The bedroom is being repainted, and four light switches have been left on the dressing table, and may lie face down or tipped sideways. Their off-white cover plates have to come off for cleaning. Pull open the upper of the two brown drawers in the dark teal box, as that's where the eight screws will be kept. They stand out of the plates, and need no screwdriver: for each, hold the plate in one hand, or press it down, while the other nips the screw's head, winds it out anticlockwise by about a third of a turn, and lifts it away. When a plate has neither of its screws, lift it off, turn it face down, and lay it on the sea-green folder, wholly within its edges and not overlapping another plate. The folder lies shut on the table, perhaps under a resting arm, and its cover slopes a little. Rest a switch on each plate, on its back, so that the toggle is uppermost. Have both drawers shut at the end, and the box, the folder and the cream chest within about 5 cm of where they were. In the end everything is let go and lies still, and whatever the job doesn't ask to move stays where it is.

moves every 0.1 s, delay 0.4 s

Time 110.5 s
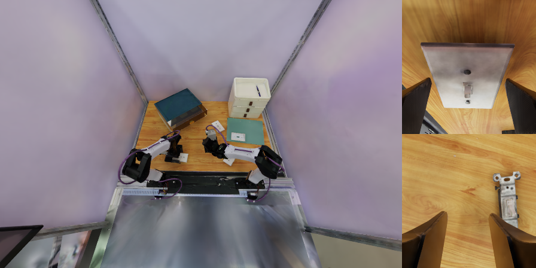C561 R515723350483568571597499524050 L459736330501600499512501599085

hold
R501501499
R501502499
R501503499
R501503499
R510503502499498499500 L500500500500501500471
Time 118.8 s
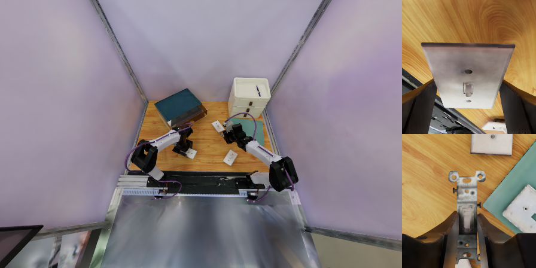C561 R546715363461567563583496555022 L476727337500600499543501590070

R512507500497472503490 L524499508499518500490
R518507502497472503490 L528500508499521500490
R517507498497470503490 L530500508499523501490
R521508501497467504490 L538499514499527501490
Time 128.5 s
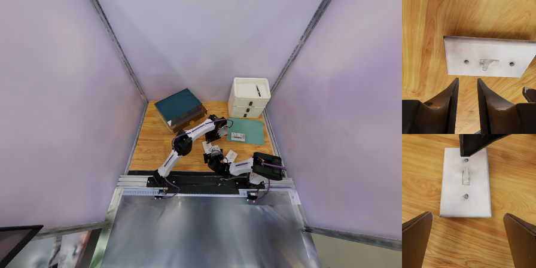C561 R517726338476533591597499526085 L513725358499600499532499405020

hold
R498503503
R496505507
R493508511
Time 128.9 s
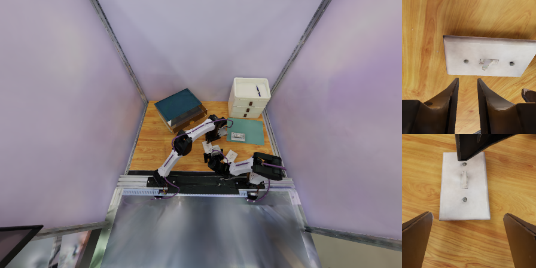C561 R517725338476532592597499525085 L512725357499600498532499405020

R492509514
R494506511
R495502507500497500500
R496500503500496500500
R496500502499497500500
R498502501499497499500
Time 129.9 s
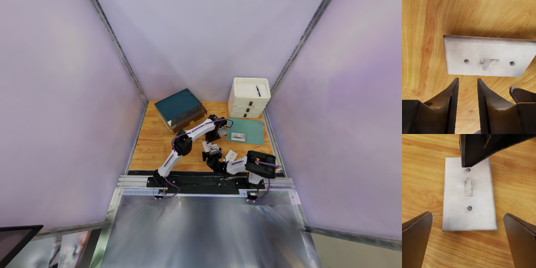C561 R515727341477531592597500524085 L512725357499600499532499405020

R502510499
R503512499
R504513499
R505512499
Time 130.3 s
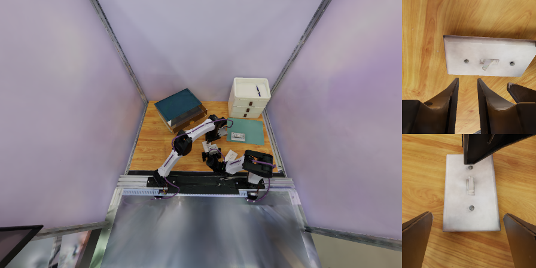C561 R514729342476531592597500525085 L512725358499600499532499405020

R506509498
R507508498
R507507498
R508507498499499497500
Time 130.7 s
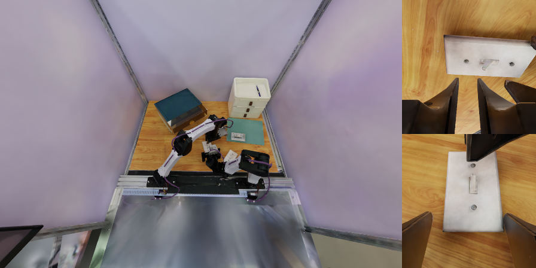C561 R513731342476531592597501525085 L512725358499600499532499405020

R508508498498499497500
R508508498498499497500
R507507498499499497500
R504504498
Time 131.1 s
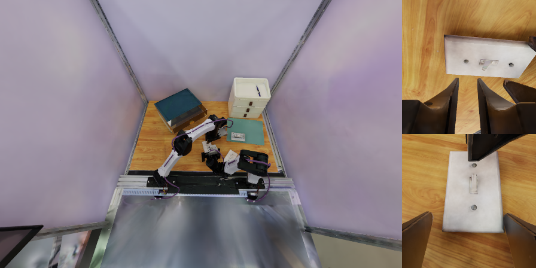C561 R512731342475530592597501526085 L512725358499600499532499405020

R502502499500500499471
R500500500500500500471
R499500500500500500479
R499500500500500500487
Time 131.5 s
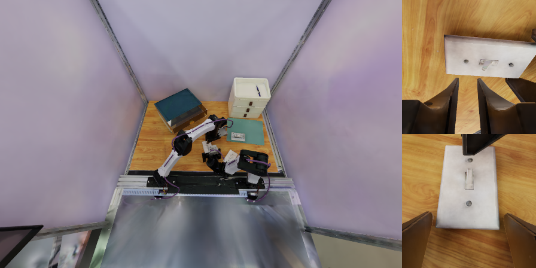C561 R515733342475532592596499526085 L512725358499600499532499405020

R499500500500500500487
R499499500500500500487
hold
hold
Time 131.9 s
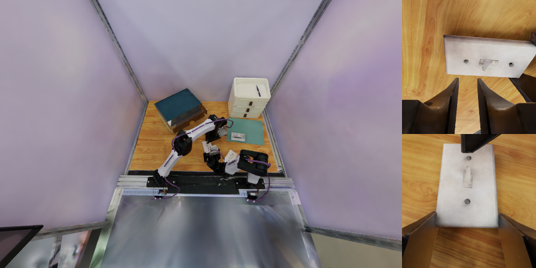C561 R515733342475532591596499526070 L512725357499600499532499405020

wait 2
L499503501
L498506501
L497509502
L495511501
L497513501
L499512502
L500509503
L501506504
L501506503
L500504503
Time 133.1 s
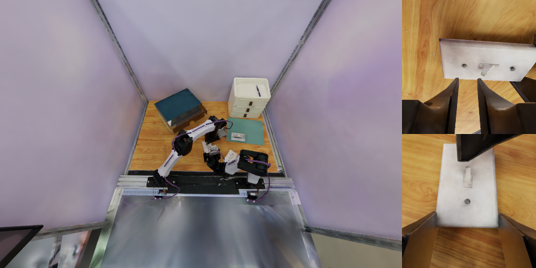C561 R515733342475532591596499526070 L511730356496600497532498405020

L499503502
L499501502
L499500502
L499499502
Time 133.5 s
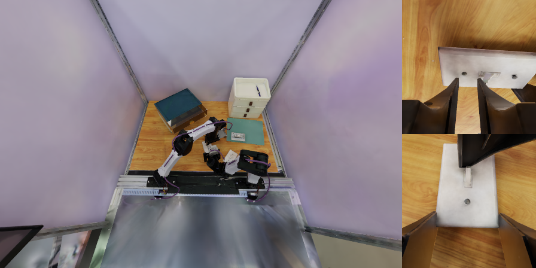C561 R515733342475532591596499526070 L512732357497600497532498405020

hold
L499500501
L499501501
L499503501
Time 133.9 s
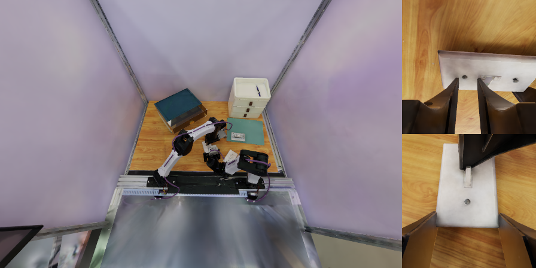C561 R515733342475532591596499526070 L512732357497600498532499405020

L499505501
L499504501
L499504501
L499504501
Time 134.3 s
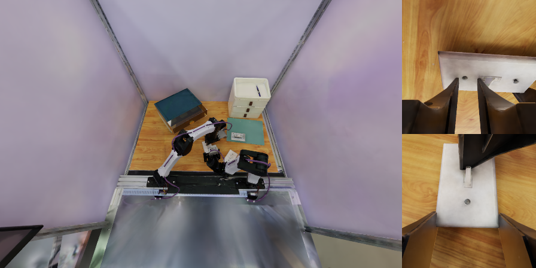C561 R515733342476532591596499526070 L512732357498600498532499405019

L499504501
L499504501
L499504501
L499504501
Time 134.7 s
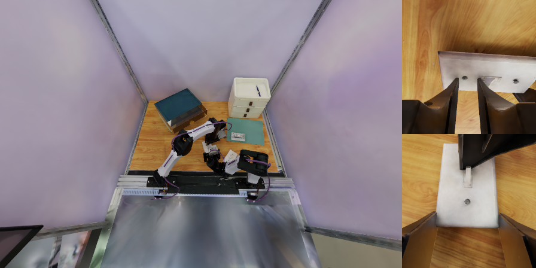C561 R515733342476532591596499526070 L512732357498600498532499405019

L499504501
L499504501
L499504501
L499504501
L499504501
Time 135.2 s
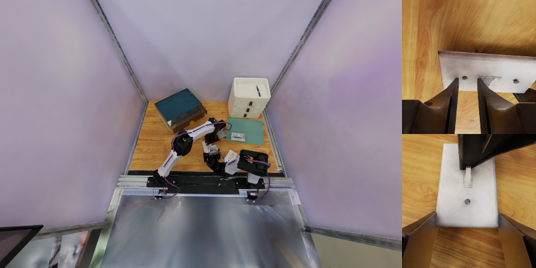C561 R515733342476532591596499526070 L512732357499600499532499405019

L499504501
L499504501499499500481
L499504501499499500481
L499504501499499500489
L500504498
L500504498
L500504498
L500504499499491501496
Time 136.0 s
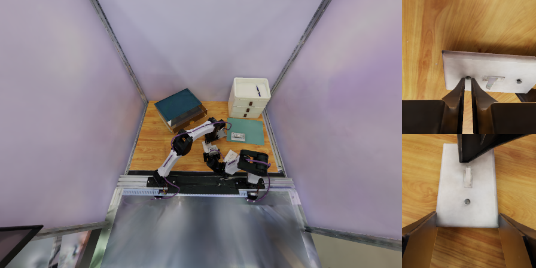C561 R515733342476532591596499526070 L511732358499600499532500405005

L500503500499483501496
L499503500499476501496
L500502501499471501496
L499502501499469501496
L499501502498468501496
L499501502498468501496
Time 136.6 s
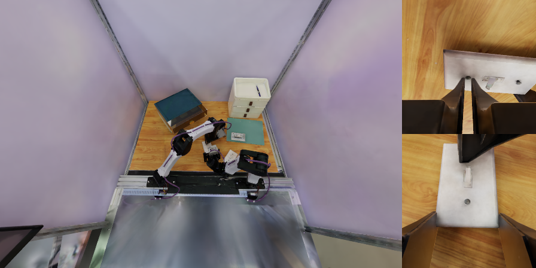C561 R515733342476532591596499526070 L511732358499600499538500407005

L499501503499467501496
L498501503499467502496
L498501502500467502496
L498500502500468502496
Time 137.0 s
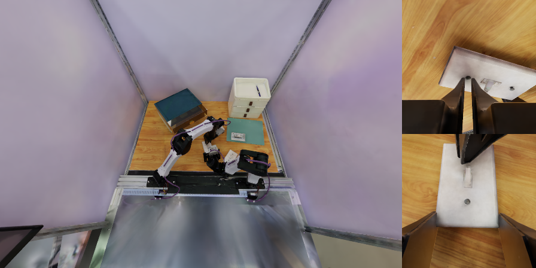C561 R515733342476532591596499526070 L511732358500600498564499423005

L498500502500468502496
L498500502500468502496
L497501502500467502496
L497501502501467502496
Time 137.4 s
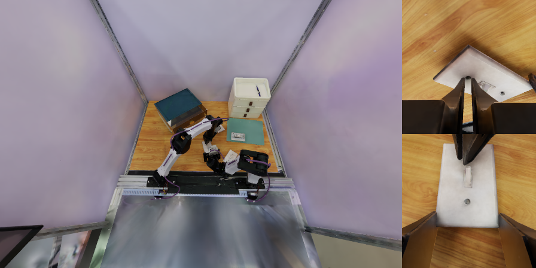C561 R515733342476532591596499526069 L511732358500600497583498445005

L497500502501467502496
L496500502501468502496
L496500502501468502496
L496500502501468502496
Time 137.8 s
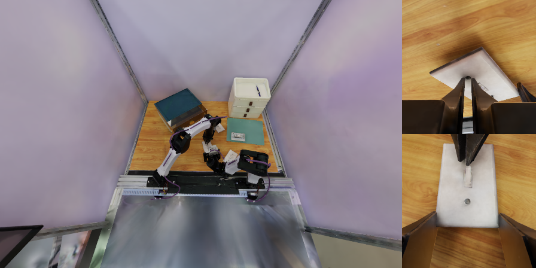C561 R515733342476532591596498526069 L511732358501600496594498467005

L496500501501467503496
L496500501501467503496
L496501501501467503496
L496501501501467503496
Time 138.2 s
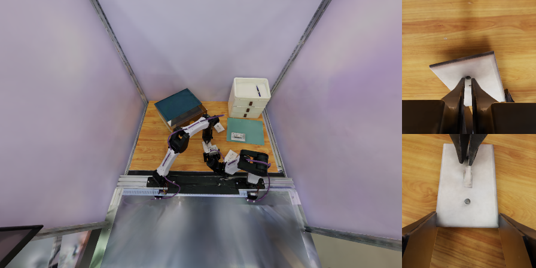C561 R515733342476532591596498526069 L511732358502600497600498498005

L496501501500467503496
L495502501500467503496
L495502501500467504496
L495502500500467504496
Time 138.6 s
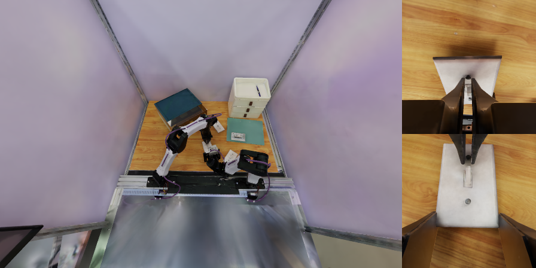C561 R515733342476532591596498526069 L511732358503600497596498527005

L495503500500467504496
L495503500500467504496
L495503499500467504496
L495501500500476504496
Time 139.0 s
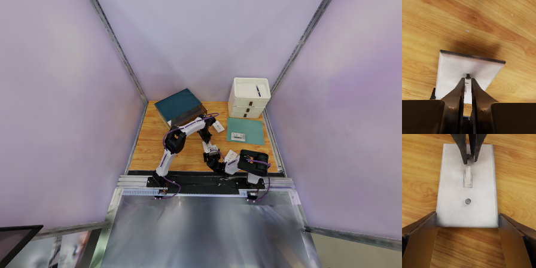C561 R515733342476532591596498526069 L511732358504600497587498550005

L495499500500484504496
L495495500500491504496
L495492500501494504496
L495487500501496504496
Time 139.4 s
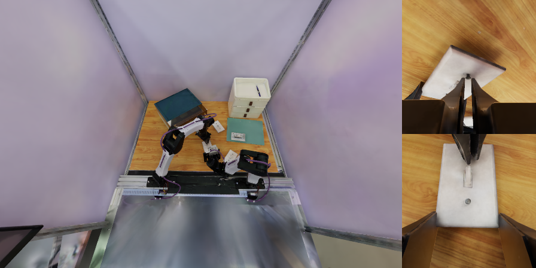C561 R515733342476532591596498526069 L511732358504600498567499575005

L495482500501497504496
L496475501501498503496
L496468501502499503496
L497470502502499503496
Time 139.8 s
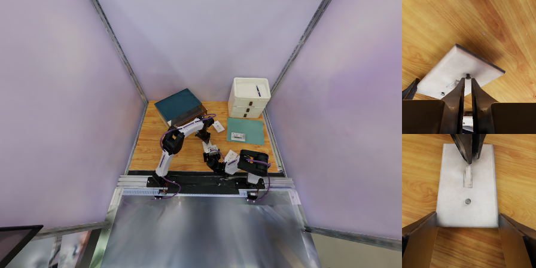C561 R515733342476532591596498526069 L511732358504600497562500579005

L496476501502499503496
L496481500502499502496
L496485500502499502496
L497485501502499502496
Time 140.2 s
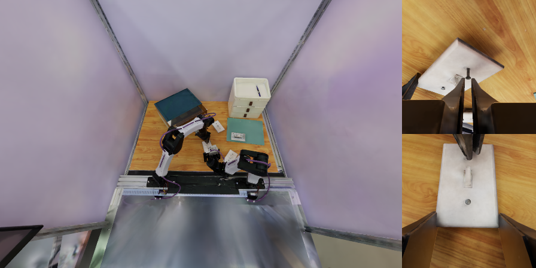C561 R515733342475532591596499526069 L510729358503600497561501579005

L497485501502499502496
L498485502503499501496
L499488502
L500492500
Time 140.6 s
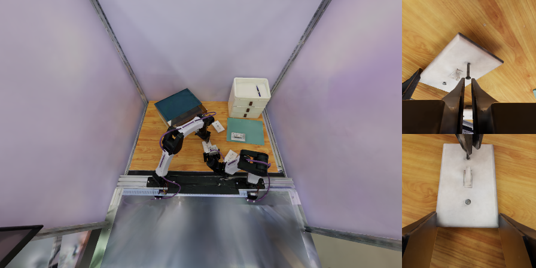C561 R515733342475532591596499526069 L510727358502600496561502579005

L501492500
L502492501
L502494501
L502496501
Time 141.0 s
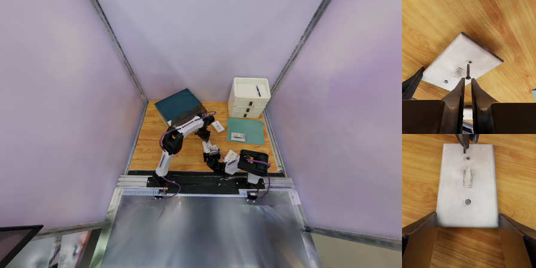C561 R515733342475532591596499526069 L509726359500600497560503580005

hold
hold
hold
hold
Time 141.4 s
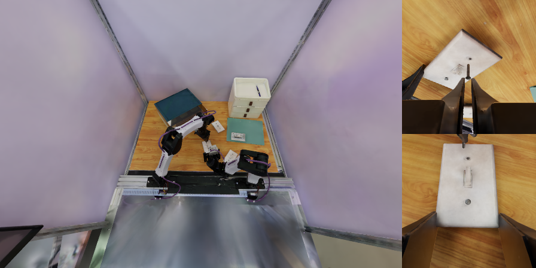C561 R515733342475532591596499526069 L509724359500600498560501580005

L501493500501505500496
L501485501502511500496
L496474503504518500496
L490469504505525501496
L481469506506529503496
L475469509506531503496
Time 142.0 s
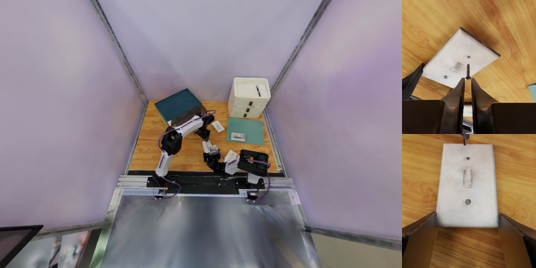C561 R515733342475532591596499526069 L510721360502600500561499579005

L471469512506532503496
L467470516507532503496
L467471516507533503496
L468472515507534503496
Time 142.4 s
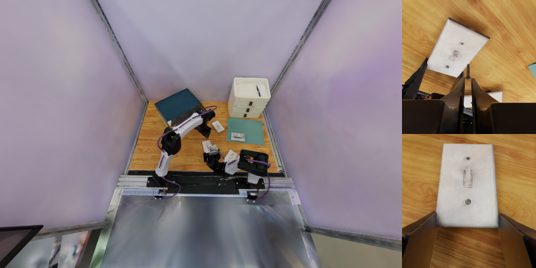C561 R515733342475532591596499526069 L509712362504600506577493563005

L470471516507534503496
L470472516507534503496
L470473516507534503496
L470477516506534503496
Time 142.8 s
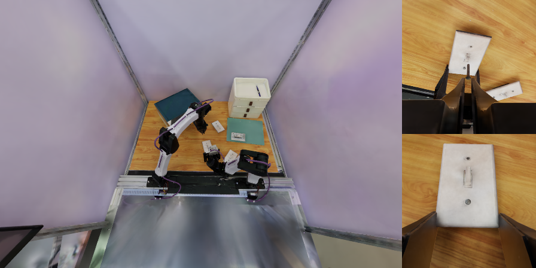C561 R515733342475532591596499526069 L501702367506599512591490540005

L473482515508532502496
L477487515510531500496
L479493515510530500496
L481486519513530497496
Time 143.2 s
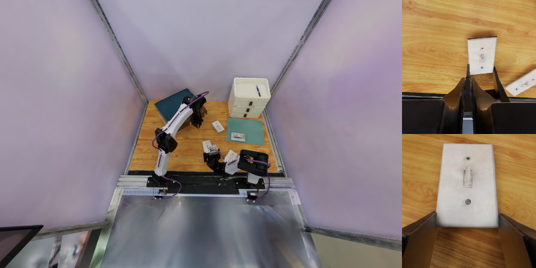C561 R515733342475532591596499526069 L492690373510597520598487512005

L481480525514532497496
L480481528513533498496
L479486530511534500496
L478490530510535501496
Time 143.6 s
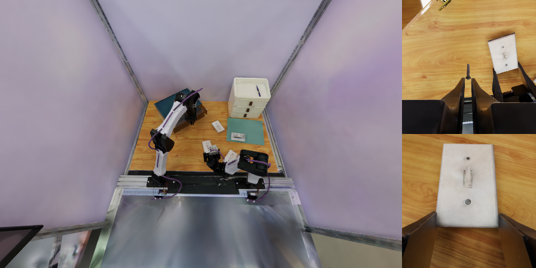C561 R515733342475532591596499526069 L483685376513596525599490487005

L477504529507535504496
L475516527504535505496
L479528525503536505496
L482534525505536504496
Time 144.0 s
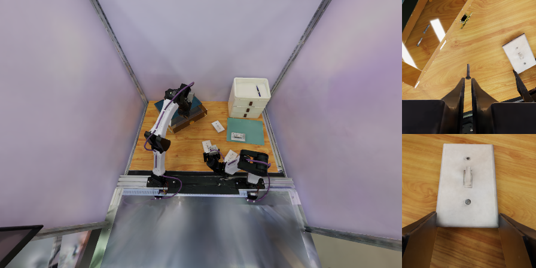C561 R515733342475532591596499526069 L474674384523590537592493461005

L491540521503534503496
L498536519503532501496
L504525519503524498496
L507525516500518497496
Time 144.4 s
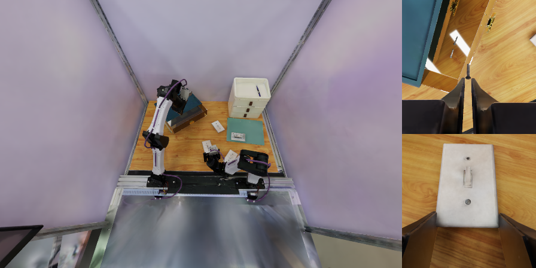C561 R515733342475532591596499526069 L464678389525591532578500438005

L507540512497512497496
L507551511496508497496
L507550510497506497496
L507538512501504496496
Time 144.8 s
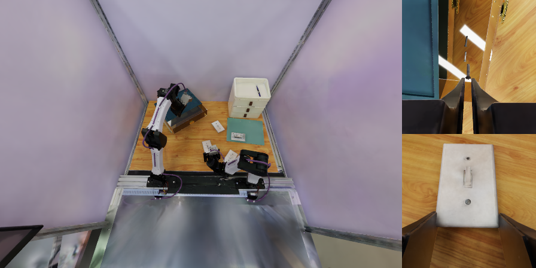C561 R515733342475532591596499526069 L461685391528592526564502423005

L508523515506503494496
L507519513506503494496
L507513511506503494496
L507512511505503494496
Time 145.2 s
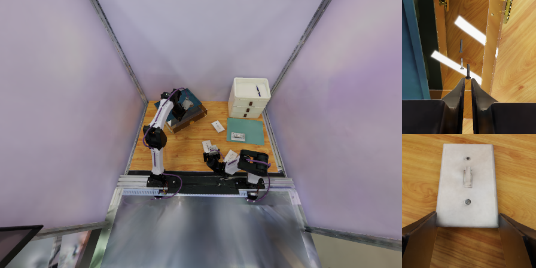C561 R515733342475532591596499526069 L461700391527595516559497420005

L506512509504503494496
L506512507503503495496
L505513506503503495496
L506509506503503495496
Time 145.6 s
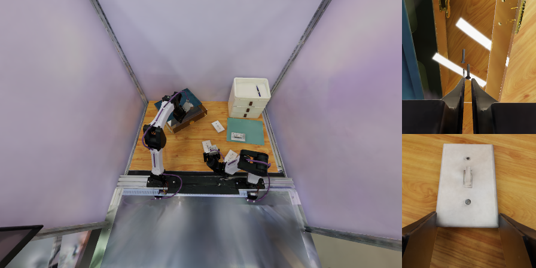C561 R515733342475532591596499526069 L462705392527594519559499420005

L506509506503503495496
L506509506503503495496
L505510505502503495496
L505508504502503495496
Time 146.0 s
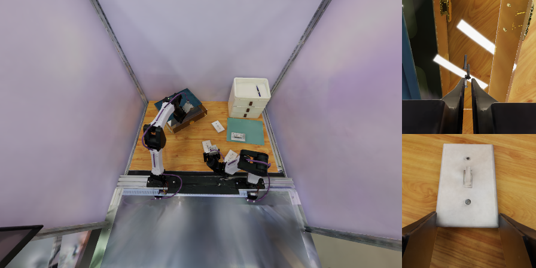C561 R515733342475532591596499526069 L462707392528594519559499420005

L505505504502503495496
L505504504502503495514
L505504503501503495514
L505503503501503495512
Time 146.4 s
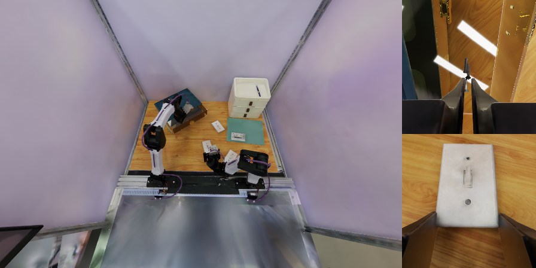C561 R515733342475532591596499526069 L462709393528594520559500420005

L504502502501503496500
L504502502501502497500
L503501501
L502500500
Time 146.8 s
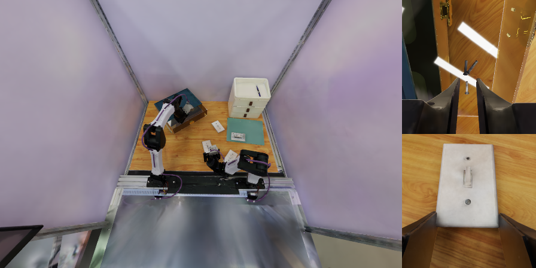C561 R515733342475532591596499526069 L462710393530593520559499419018

hold
hold
hold
hold
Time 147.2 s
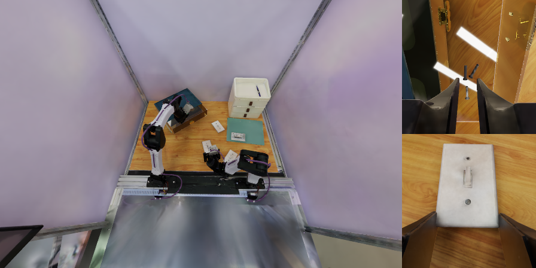C561 R515733342475532591596499526069 L463711394533592521557498418018

hold
L499493499
L499484499
L499468500499500501500
L500453501499500502500
L499453499498501503500
L498468493492501506500
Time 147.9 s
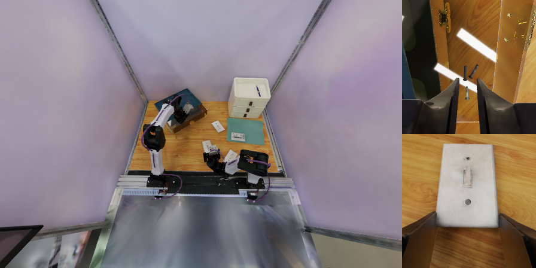C561 R515733342475532591596499526069 L463710394533592521557498418018

L497491487490501506500
L496502487492501506500
L496503484495501506500
L498493488499501506500
